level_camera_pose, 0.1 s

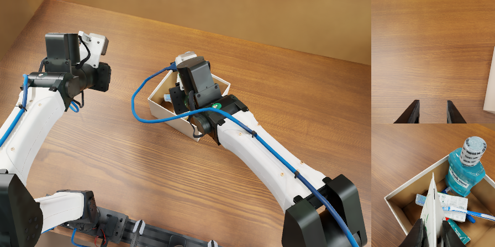R -2 619 396, -25 67 69, 94 0 34, 17. L -219 623 452, 16 71 68, 97 0 -23, 26. Camera 823, 0 90 43, 100 -1 0
R499655349475567569594500534017 L445656363516571568597500477026

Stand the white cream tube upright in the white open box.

R500660348477571567594499534001 L445656363516571568597500476026
